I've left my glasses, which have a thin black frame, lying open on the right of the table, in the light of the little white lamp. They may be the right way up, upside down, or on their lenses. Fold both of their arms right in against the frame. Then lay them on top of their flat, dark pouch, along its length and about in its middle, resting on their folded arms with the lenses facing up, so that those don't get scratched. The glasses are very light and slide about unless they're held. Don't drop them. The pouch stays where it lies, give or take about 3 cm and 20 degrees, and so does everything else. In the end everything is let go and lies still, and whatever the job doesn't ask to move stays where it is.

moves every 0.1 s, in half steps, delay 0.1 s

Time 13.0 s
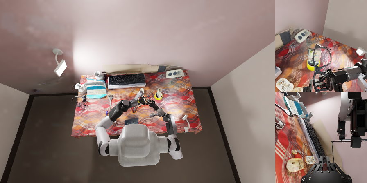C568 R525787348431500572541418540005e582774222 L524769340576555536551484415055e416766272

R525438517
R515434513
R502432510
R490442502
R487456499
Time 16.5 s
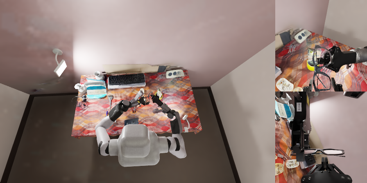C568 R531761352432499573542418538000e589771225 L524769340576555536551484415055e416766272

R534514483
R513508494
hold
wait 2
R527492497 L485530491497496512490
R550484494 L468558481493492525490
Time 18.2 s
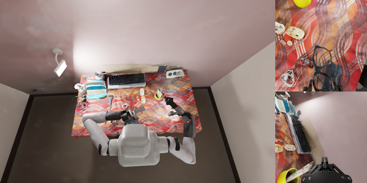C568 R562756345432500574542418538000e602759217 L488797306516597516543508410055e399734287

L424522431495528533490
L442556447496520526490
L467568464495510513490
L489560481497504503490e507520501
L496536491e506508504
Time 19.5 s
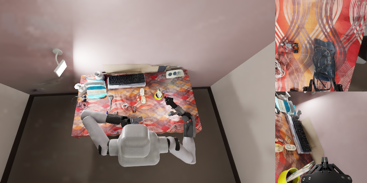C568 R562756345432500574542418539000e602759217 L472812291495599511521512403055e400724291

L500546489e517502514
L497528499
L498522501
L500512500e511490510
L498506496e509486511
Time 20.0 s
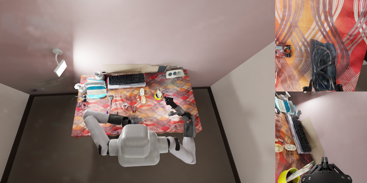C568 R562756345432500573542418539000e602759217 L472820290494599510521511403055e402727292

L497498503
hold
hold
hold
hold
L502500499500500500514
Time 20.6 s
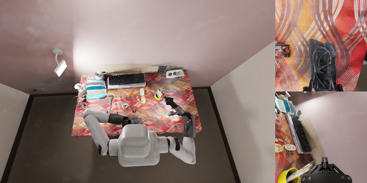C568 R562756345432500573542418539000e602759217 L472821290494599510521511403055e403725294

L502500499500500500512
L500500500500500500509
hold
hold
hold
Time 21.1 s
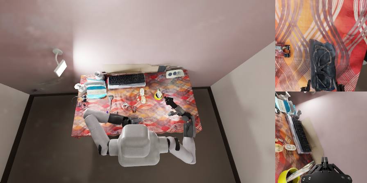C568 R562756345432500573542418539000e602759217 L472821290494599510521511403065e403724294

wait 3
L499472498
L499442498
L499418498e500420515
L496410495499500503500e493438503
L494444502
L506482508
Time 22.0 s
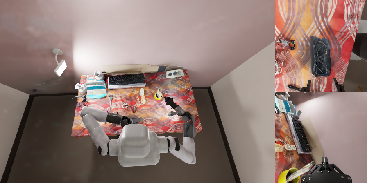C568 R562756345432500573542418539000e602759217 L471806287492599507521509403065e402715295

hold
hold
hold
hold
hold
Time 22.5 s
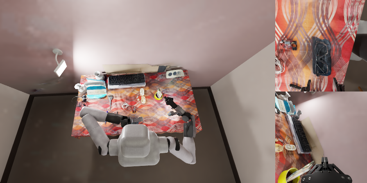C568 R562756345432500573542418539000e602759217 L471805288493599508521509403065e402715295

hold
hold
hold
hold
hold
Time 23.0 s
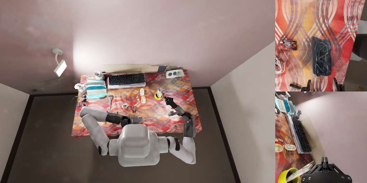C568 R562756345432500573542418539000e602759217 L471804288493599508521509403065e402715295

hold
hold
hold
hold
hold
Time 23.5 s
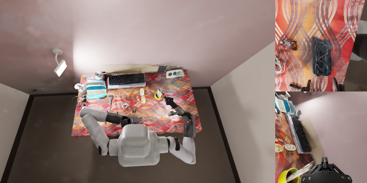C568 R562756345432500573542418539000e602759217 L471804288493599508521509403065e402715295

done
